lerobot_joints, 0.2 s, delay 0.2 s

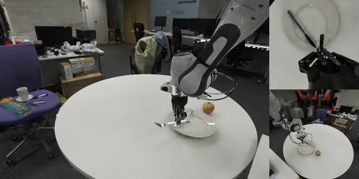R joints -7 17 2 -139 -9 155 -50, 480 -46 75, -4 -5 -100, -80 60 0, 13. Camera 179 568 566, 63 -64 -43, -72 -70 0
{"j1.pos": -7.5, "j2.pos": 17.4, "j3.pos": 2.2, "j4.pos": -138.6, "j5.pos": -9.2, "j6.pos": 154.6, "j7.pos": -50.1, "grip.pos": 15}

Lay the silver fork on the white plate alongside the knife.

{"j1.pos": -14.4, "j2.pos": 14.8, "j3.pos": 2.3, "j4.pos": -143.0, "j5.pos": -11.4, "j6.pos": 158.2, "j7.pos": -66.6, "grip.pos": 0}
